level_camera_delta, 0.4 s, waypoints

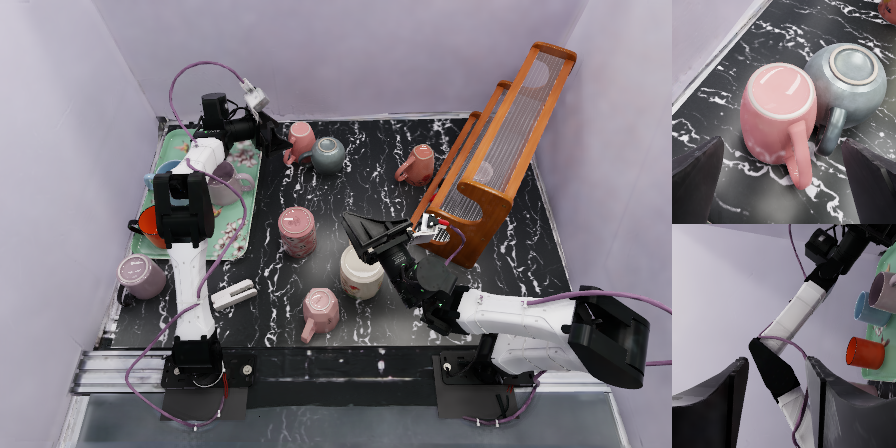R 25 675 402, -46 -17 87, 1 98 20, 45. L -156 836 776, 86 23 45, 48 -9 -88, 88. Camera 953, -1 86 50, 100 1 0

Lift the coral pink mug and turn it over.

R500500500500500500499 L516486511509502499501
